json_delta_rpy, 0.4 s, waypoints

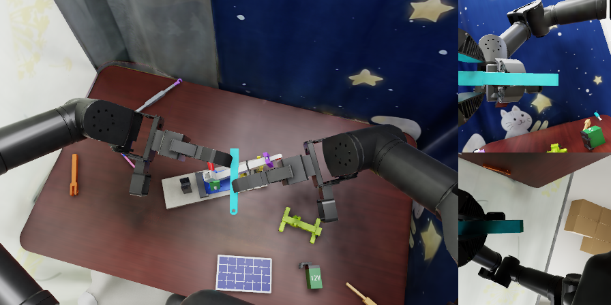R 353 49 237, -48 87 -7, -26 -7 96, 16. L 394 83 252, -3 -100 0, 30 -1 -95, 38. Camera 148 14 969, 35 9 -93, 26 -97 0

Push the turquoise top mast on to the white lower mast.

{"right": {"position": {"x": 0.0, "y": -0.1, "z": 0.4}, "grip": 0.00}, "left": {"position": {"x": 0.2, "y": -5.6, "z": -1.2}, "rotation": {"roll": 0.7, "pitch": 0.0, "yaw": 0.0}, "grip": 0.00}}
